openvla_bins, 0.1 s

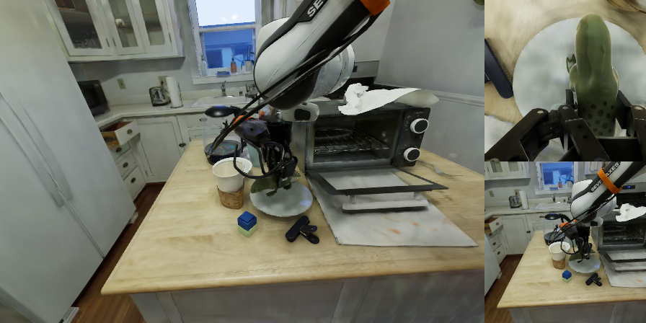R 94 49 501, 8 88 47, -39 -40 83, 42. Camera 350, -7 -88 -46

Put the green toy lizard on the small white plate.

128 128 128 128 128 128 6
